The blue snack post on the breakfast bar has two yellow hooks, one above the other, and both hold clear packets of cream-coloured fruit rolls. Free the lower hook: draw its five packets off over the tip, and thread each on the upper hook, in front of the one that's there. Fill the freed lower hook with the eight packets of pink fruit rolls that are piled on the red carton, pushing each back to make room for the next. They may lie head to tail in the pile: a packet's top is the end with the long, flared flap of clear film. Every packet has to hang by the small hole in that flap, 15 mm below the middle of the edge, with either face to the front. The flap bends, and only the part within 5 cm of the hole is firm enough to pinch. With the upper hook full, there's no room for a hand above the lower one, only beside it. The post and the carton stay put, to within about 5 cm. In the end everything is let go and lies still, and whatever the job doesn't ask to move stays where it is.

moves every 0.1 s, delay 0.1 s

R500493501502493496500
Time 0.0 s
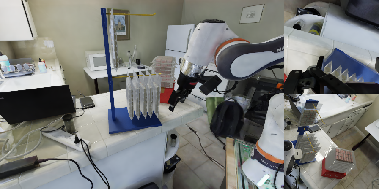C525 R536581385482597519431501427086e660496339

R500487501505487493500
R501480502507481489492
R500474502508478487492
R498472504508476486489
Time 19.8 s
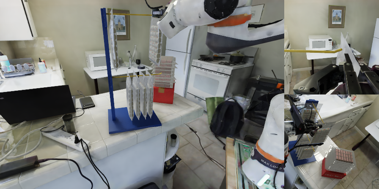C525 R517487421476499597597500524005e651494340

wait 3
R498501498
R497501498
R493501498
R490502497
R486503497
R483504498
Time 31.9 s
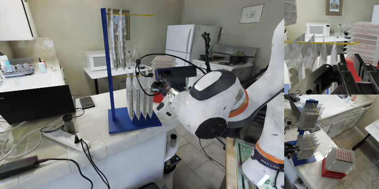C525 R518554399480502598598499520021e634491346

R481507505501496502500
R480503509501497502500
R480502511501497502500
R479502509501497502500
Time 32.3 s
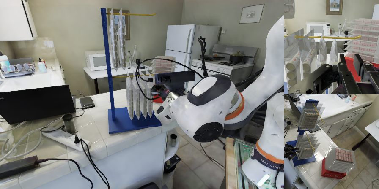C525 R518558402480501598598499520021e632491347

R479502507500496502500
R479501506500496502500
R479500506500496502500
R479499506500496501500
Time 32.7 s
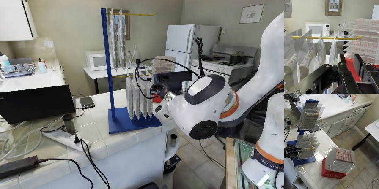C525 R517558406480501598598499520021e631491348

R479500503500496501500
R479500500499496501500
R480499498499496501500
R480499497500496502500
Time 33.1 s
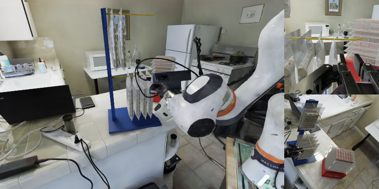C525 R517558408480501598598499520021e630491348

R480498497500496502500
R480498497500496502500
R483499497499497501500
R487500498
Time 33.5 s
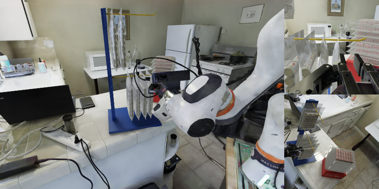C525 R515558407478500598598500522021e630491349

R492500498
R496500498
hold
hold
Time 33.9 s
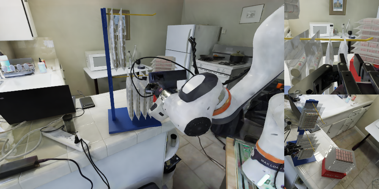C525 R512558407477501597597500523021e628491349

R502499500
R502499500
R502499500
R502499500
R502499500
R502499500
R502499500
R502499500
R501499503
R500499505
R498499509
R496499512
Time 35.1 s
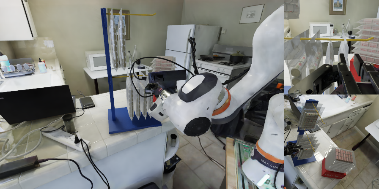C525 R512558408477501597597500523021e627491350

R495500516
R494501518
R493503515
R493503514
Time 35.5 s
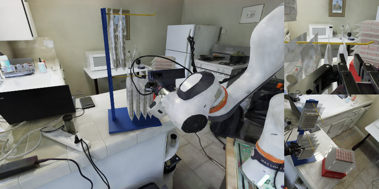C525 R512557411477500597597500523021e627491350

R492504512
R492504512
R492504512
R492504511
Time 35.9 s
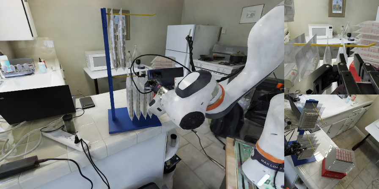C525 R511557415477499597597499523021e627491351

R491504510
R491504510
R492504508
R493505506
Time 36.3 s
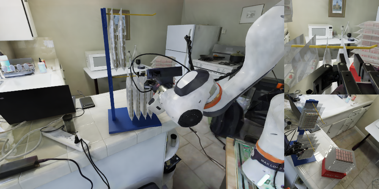C525 R511557417477499597597499523021e626491351

R493505504
R493504503
R493504503499499501479
R493504503499499501479
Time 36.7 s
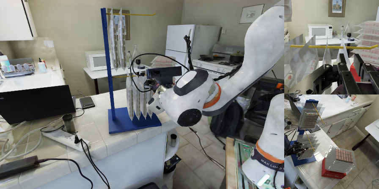C525 R510557418477500597597500523019e626491352

R494504502499499500482
R496503501499500500493
R498503500499500500495
R499503499499500500495
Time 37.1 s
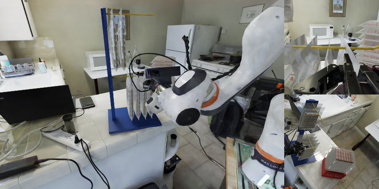C525 R509557419477500597597500523005e625491352

R500503499499500500495
R500503499
R500503499
R500503499
R500503499
R500503499
R500503499
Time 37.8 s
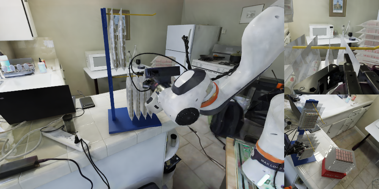C525 R509557419477500597597501523005e625491352

R500503499
R500503499
R500503499
R500503499
R500503499
R500503499
R500503499
R500503499
R500503499
R500503499
R500503499
R501503499
R501502499
R501502499
R505501499
R509500500
R521499503
R533498506
R544498508
R554497511
R556494512
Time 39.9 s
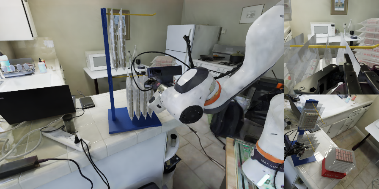C525 R512558419475502597597501525005e630491350

R554491512502502500495
R553488511502502500495
R552485510503502500495
R551477509503502500495
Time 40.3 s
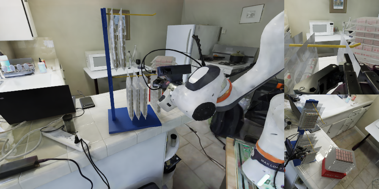C525 R521558421475504597597501525005e638491346

R549470508504502500495
R543454508505503499495
R537438508506504499495
R529418506507503499495
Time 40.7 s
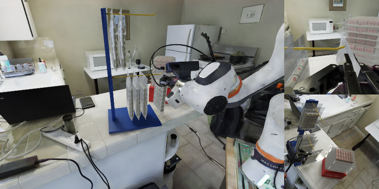C525 R529554423475507597597502525005e649493341

R522425503507502500495
R518414501508502500495
R516408501507502500495
R514422501507502499495
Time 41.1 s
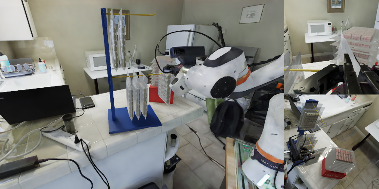C525 R531538423475506597597502525005e658496338

R514416502507502499495
R515411502507502499495
R515425502507503499495
R515418501506503499495
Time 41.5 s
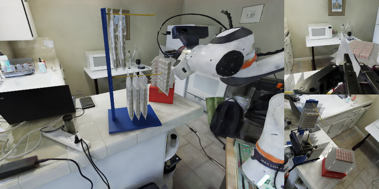C525 R531524424474506596597502526005e662497337

R514413501506503499495
R514427500506502499495
R513419501506502499495
R499426497506503498495
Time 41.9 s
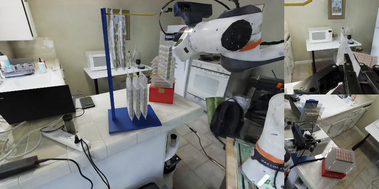C525 R530507424474505596597503526005e663498336

R484428494506503498495
R479443493505503498495
R480459496505504498495
R487471499505506498495
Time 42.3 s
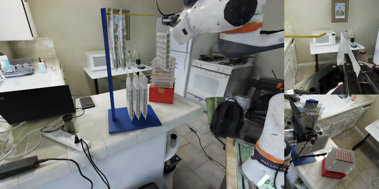C525 R522493421471504596596503529005e659496339

R494475500505506498495
R500474500506507498495
R505472501506507499495
R507471500506507500495
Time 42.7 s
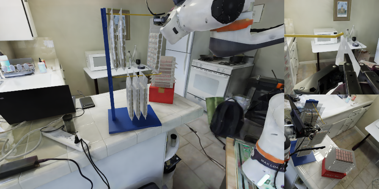C525 R516495421471506596596502529005e654494341

R508470500506506500495
R508471500506506500495
R511471501506506500495
R514471502506506500495
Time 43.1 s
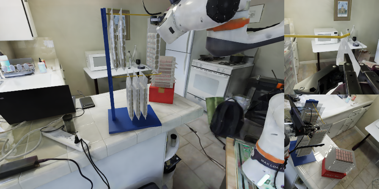C525 R514494420471506596596502529005e651493342

R516471503506507500495
R517471503507507500495
R518472502507507500495
R518472502507506500495
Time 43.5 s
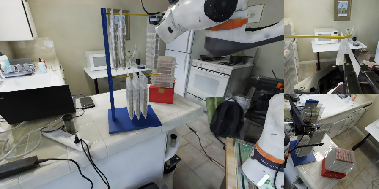C525 R513494421472506596596502528005e651493342

R515475501506505500495
R512481500505503499495
R509485499504502499495
R506489499
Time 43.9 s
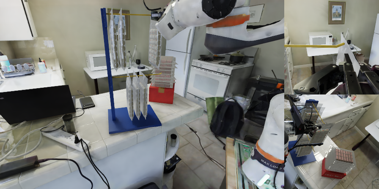C525 R516489421477502597597501523005e650493341

R503498500
R500503501
R499506501
R498507501
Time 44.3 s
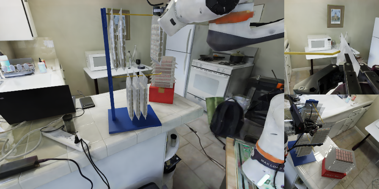C525 R518486421477500597597500523005e651494340

R498507501
R498505501
R498503500
R498501500
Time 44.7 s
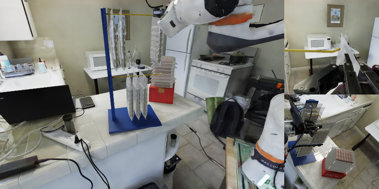C525 R518487421477500597597499523005e651494340

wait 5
R497500499
R496500498
R493500498
R491500497
R489499497
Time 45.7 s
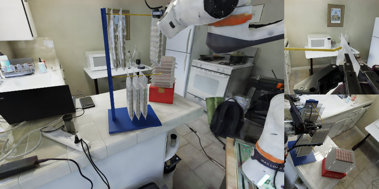C525 R517488420477500597597499523005e651493340

R487498497
R486499498
R486500498
R488502499
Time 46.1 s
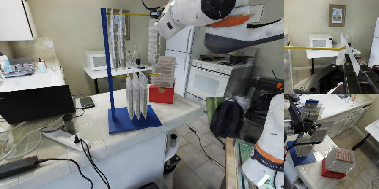C525 R514488419476500597597499524005e649493341

R489501499
R490499500
R490499500
R492498500
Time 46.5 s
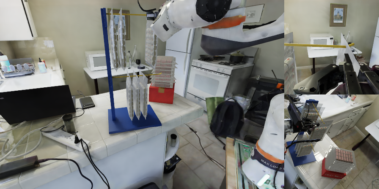C525 R511490418476500597597499524005e646492342

R492498500
R492498500
R493498501
R495498501
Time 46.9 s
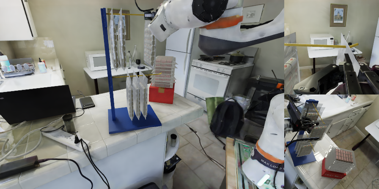C525 R509490418476500597597499524005e645492343

R497498502
R498498502
R499498502
R499498502
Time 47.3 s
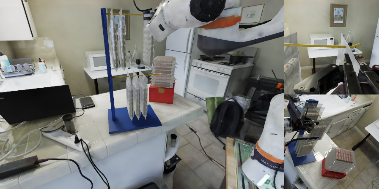C525 R509489418476500597597499524005e644492343

R499498501
hold
hold
hold
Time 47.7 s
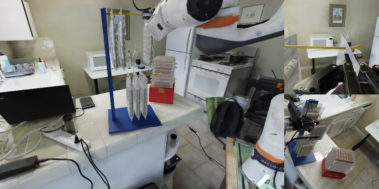C525 R508489419477500597597500523005e643492344

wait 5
R498501499
R495501498
R487501496
R478501495
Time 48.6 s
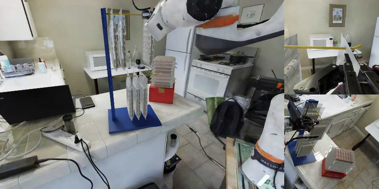C525 R507489418477500597597500523005e641492344

R466501493
R457501493
R463500494
R462500494
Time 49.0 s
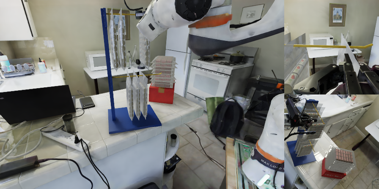C525 R499489415478501597597500522005e635491347

R465500495
R467500495
R472500496
R476500496
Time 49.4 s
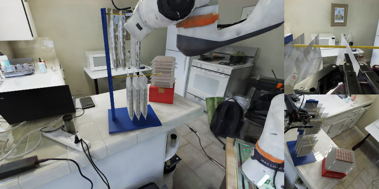C525 R492489414478501597597500522005e628491351

R479500496
R481500496
R483500495
R483500495
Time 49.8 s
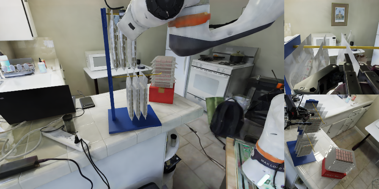C525 R487489414478501598598501522005e622492354

R487501495
R487501495
R486501494
R488501494
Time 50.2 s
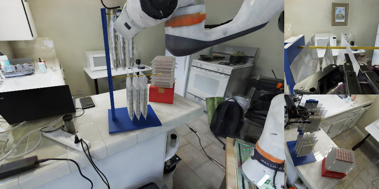C525 R485489414478501598598501522005e620492355

R490501494
R492501495
R493501495
R495501495
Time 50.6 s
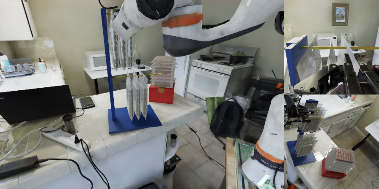C525 R483489413478501597597501522005e618493356

R497501497501499499514
R498500498500499499511
R500501500500499499510
R500502501
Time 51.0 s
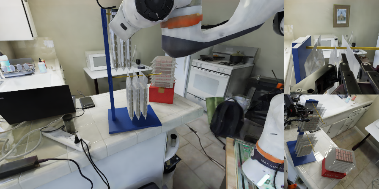C525 R482489412477500597597501523016e618493356

R501504502
R500504502
R500504501
R500504500
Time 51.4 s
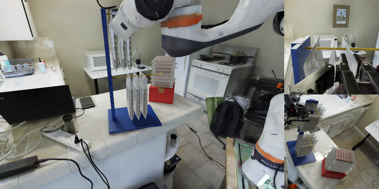C525 R483489412477500597597500523016e618493356

R500504499
R500503499
R501503499
R502502500
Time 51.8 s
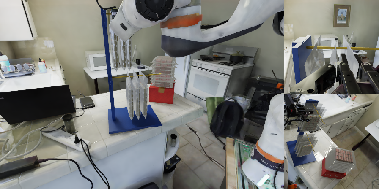C525 R482489412477500597597500523016e618493356

R502502500
R502500500
R502499500
R502499500
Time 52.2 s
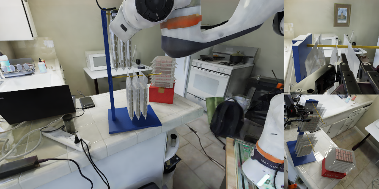C525 R482490412476501597597500524016e618493356

R502499500
R502499500
R502499500
R502499500
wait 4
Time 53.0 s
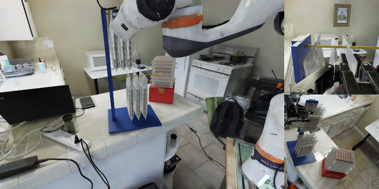C525 R482490412476500597597500524016e618493356

hold
R501500494
R503500487
R507500473
R510500461
R515502453
R518504451
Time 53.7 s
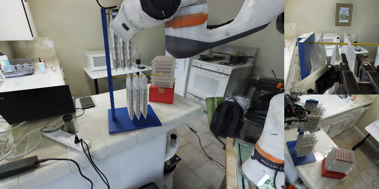C525 R483490406474501597597500526016e620492354

R521518463
R522530476501503501500
R522535488501503502500
R522540496501503502500
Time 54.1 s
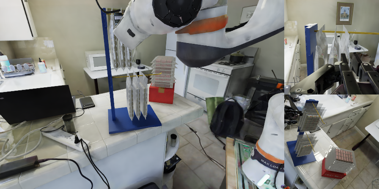C525 R487495394474502597597499526016e623492351

R522541498501503502500
R523542498501503502500
R519531498501502502500
R519530498501502503500
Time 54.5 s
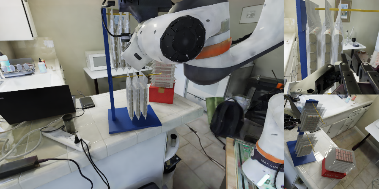C525 R492509394475502597597498525016e626492350

R519532497501501503500
R519537496501501503500
R515529495
R515530495501500502505
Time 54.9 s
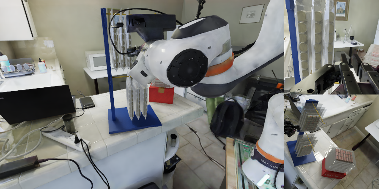C525 R497522395477502597597498523016e628491349

R515531494501500502505
R516536494
R513528493502499503500
R512529493502499503500
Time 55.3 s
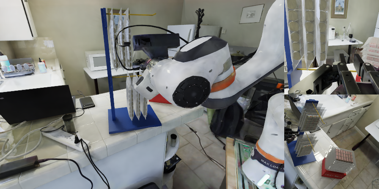C525 R501534396477503597597498523021e628491348

R512531493502499503500
R512535493502499503500
R509526493502499503500
R504529494502499503500
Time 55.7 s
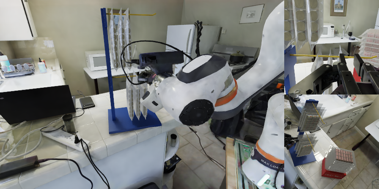C525 R505544396477503597597498523021e628491348

R499530494502499503500
R495532495502499503500
R493525495503499503500
R489515501503499503500
